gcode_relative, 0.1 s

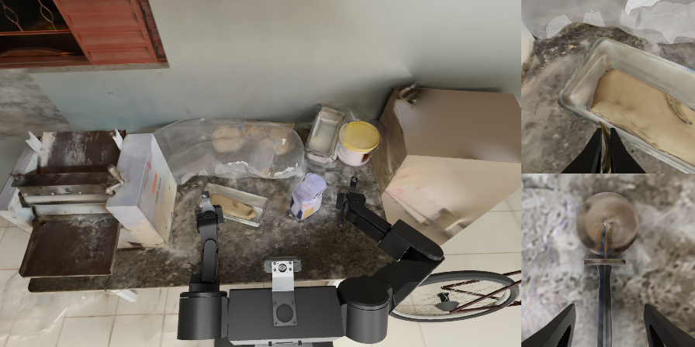R 474 -333 60, 36 -10 -93, -27 -96 0, 55. L 444 245 139, 76 10 -65, 13 -99 0, 7. Camera -123 49 1227, 55 -1 -83, -4 -100 -1

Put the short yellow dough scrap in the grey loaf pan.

T1 G91 G1 X0.0 Y0.0 Z0.0 A0.0 B0.0 C0.0 S55.5
T2 G91 G1 X15.6 Y-13.7 Z-7.7 A-0.2 B1.3 C-2.4 S0.0
